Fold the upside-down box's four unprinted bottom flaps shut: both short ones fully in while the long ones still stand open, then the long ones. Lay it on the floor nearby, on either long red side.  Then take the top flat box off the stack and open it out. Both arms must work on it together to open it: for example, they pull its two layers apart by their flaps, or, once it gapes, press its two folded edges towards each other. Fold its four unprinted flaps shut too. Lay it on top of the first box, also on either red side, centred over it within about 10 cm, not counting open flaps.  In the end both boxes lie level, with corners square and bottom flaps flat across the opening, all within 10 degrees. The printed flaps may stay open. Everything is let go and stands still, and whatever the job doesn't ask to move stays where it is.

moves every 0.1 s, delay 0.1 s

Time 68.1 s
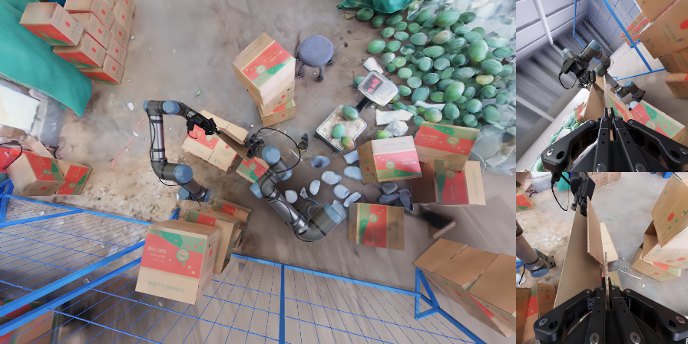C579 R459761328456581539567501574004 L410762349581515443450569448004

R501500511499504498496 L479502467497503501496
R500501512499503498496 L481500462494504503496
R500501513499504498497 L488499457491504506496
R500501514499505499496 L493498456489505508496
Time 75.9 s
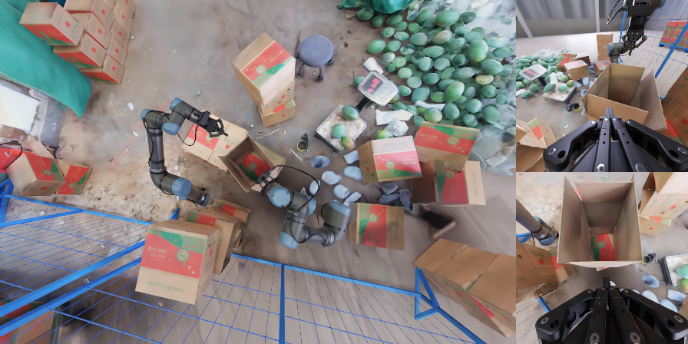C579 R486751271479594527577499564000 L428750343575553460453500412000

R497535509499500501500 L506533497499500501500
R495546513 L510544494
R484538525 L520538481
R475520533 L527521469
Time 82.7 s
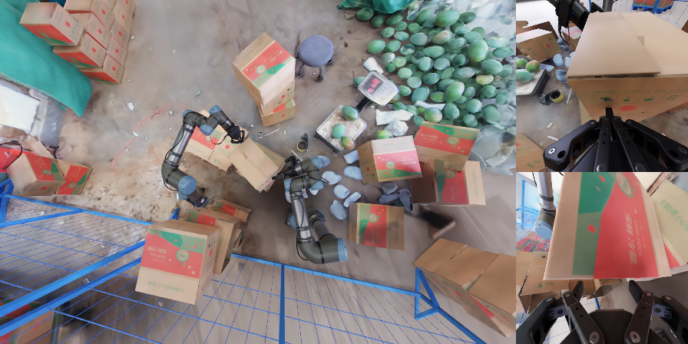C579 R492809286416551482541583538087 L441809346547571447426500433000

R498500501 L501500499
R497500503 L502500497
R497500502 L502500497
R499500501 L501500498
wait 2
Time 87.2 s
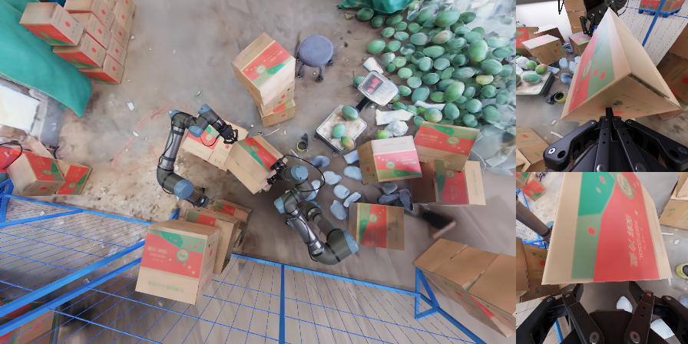C579 R489790287451587509566530569087 L435791340550571451430500428000

hold
R499501500502500498500 L499500498500499500500
R498502500504500497500 L498501497
R497504499509499492500 L496503494500498500500
R496506499512498489500 L494505493
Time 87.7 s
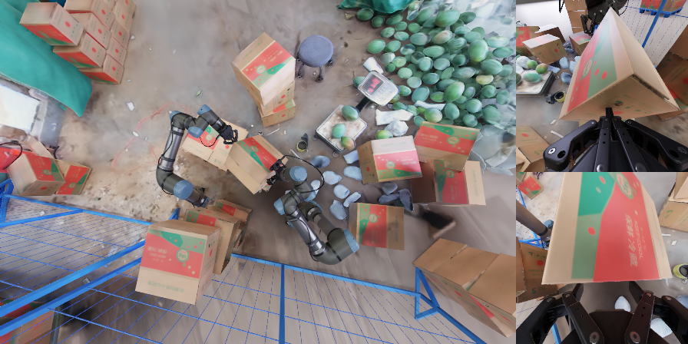C579 R489791287453588512567526570087 L434791340551571452431500428000

R495509499515497486500 L492508491499497500500
R495511499515498487500 L492510490
R495515498516498487500 L492514489500497499500
R495517498516498487500 L492516489
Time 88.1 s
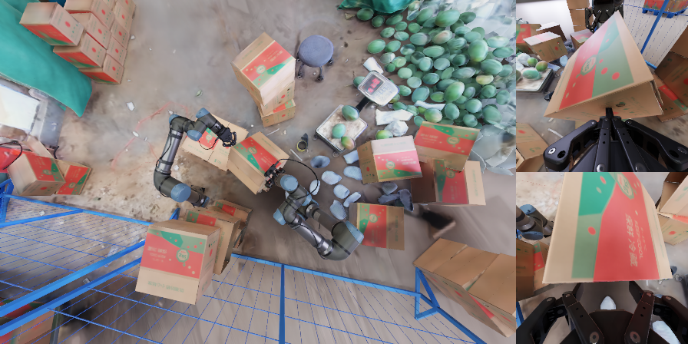C579 R488794286468591527567502574087 L431795337552571453433500426000

R495521498516497486500 L492520489500497499500
R495523498516497486500 L492521489
R495526497517497486500 L492525488499497500500
R495528497517498487500 L492526488
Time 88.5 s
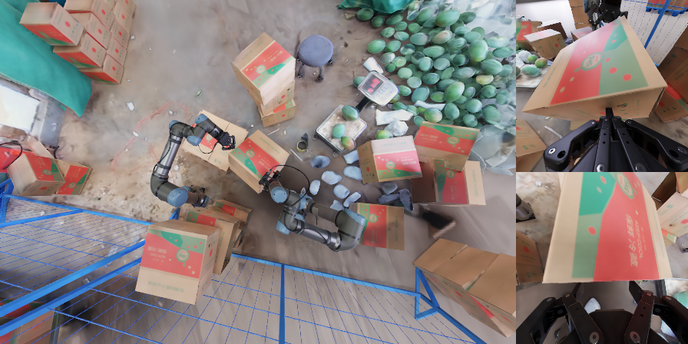C579 R486802285483588544562475574087 L428802334554571455435500424000

R495530497517498487500 L492531488499497500500
R495532497517498487500 L492532488
R495530497514498489500 L494531490500497500500
R496528498511498492500 L495528492
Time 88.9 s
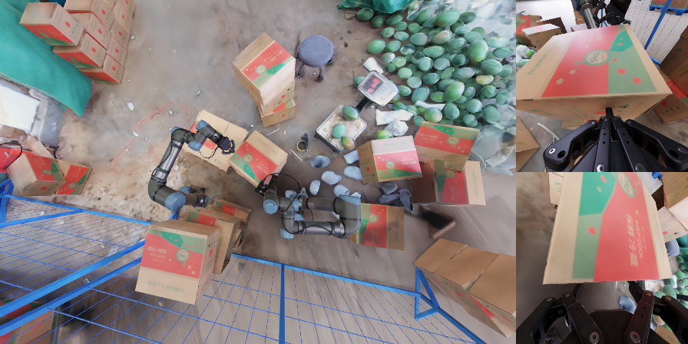C579 R485813283496579561554450568087 L425814330555571456438500422000

R498523500506499496500 L498524495
R499520501503499499500 L500520497
R499510501 L501510499
R499504501 L501504499
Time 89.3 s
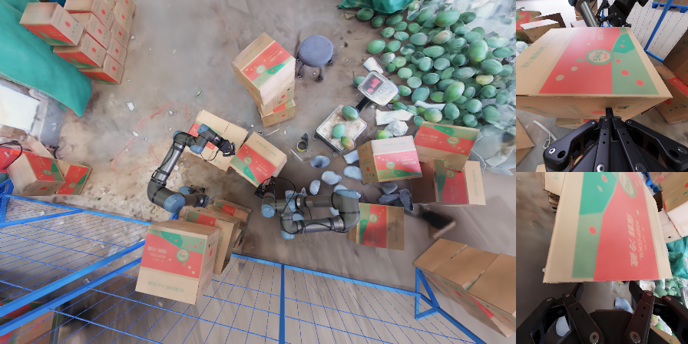C579 R484822283499575567550443565088 L423822329555571457439500421000

hold
L501500498
L501500498
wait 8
R505499496 L495500503499500499540
R510499492 L490500507499500499540
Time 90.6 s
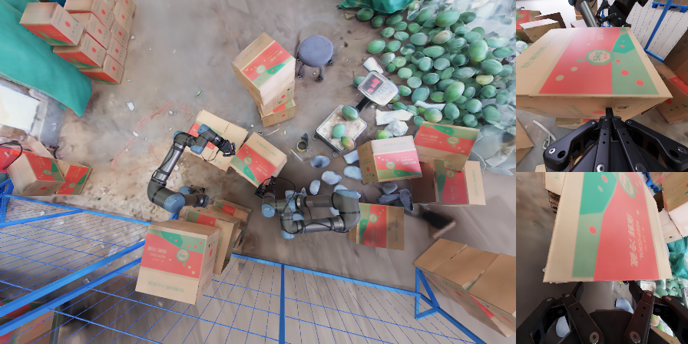C579 R484822283499575567550443565088 L423822329556571457439500421000

R521486483 L478488517500500500540
R527474478 L472474522500500500540
R525470480 L473470521500500500540
R519478486 L480477515500500500540
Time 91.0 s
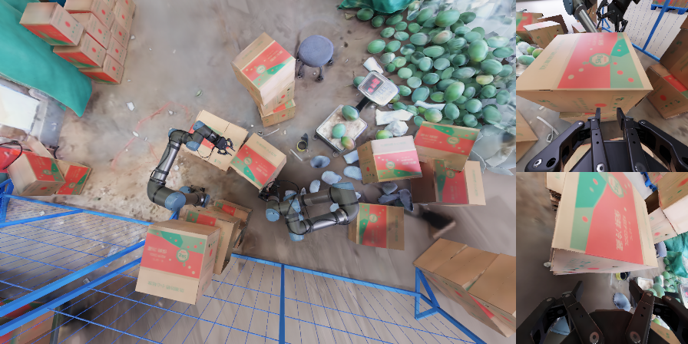C579 R492817277498574567550443565088 L416817334556571457439500421042

R509489493 L491490507500500501539
R504495497 L496496504500500500528
L500501501500500500516
hold
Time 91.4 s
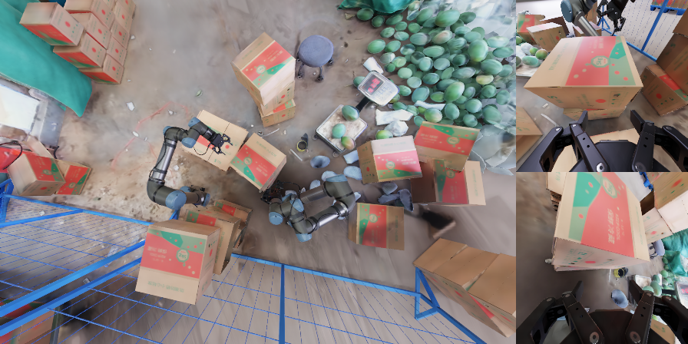C579 R495812274498574567550443565088 L412813337556571457439500421085

hold
hold
hold
hold
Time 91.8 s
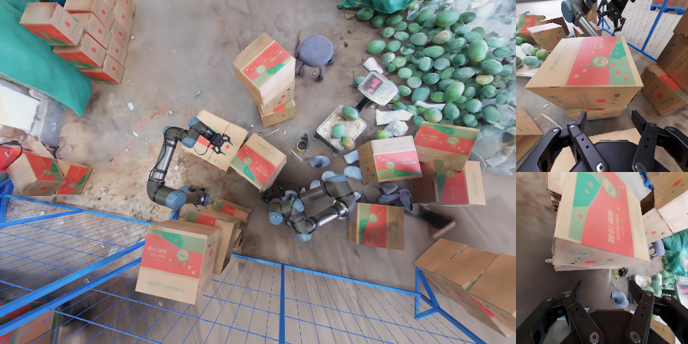C579 R495812274498574567550443565088 L412813337556571457439500421087

hold
hold
hold
hold
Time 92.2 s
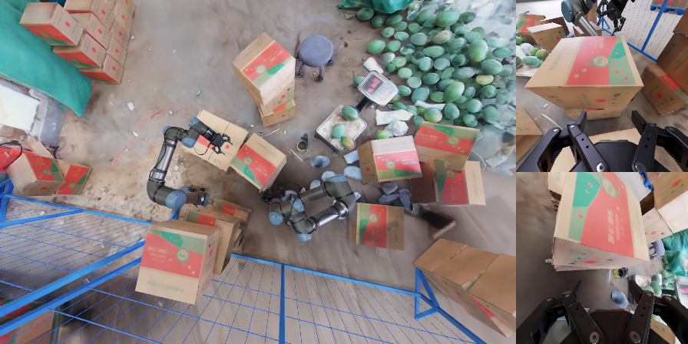C579 R495812274498574567550443565088 L412813337556571457439500421087

hold
hold
hold
hold
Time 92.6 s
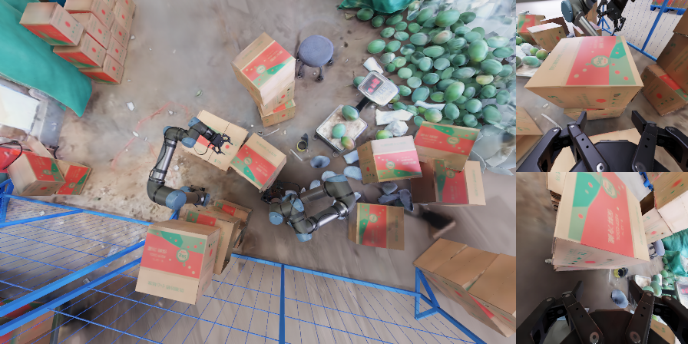C579 R495812274498574567550443565088 L412813337556571457439500421087

done
